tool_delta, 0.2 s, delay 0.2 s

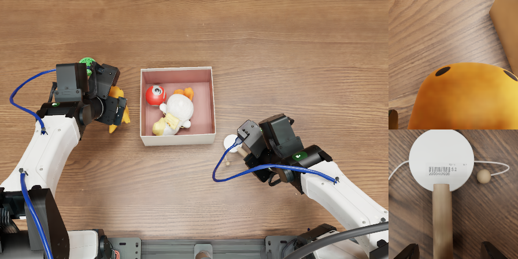R 164 847 207, -22 93 28, 71 -4 70, 39. L -206 799 334, 16 86 49, 95 0 -31, 75. Camera 895, 1 95 31, 100 -1 0

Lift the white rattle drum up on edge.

R485493527503498500500 L511504467497504503501
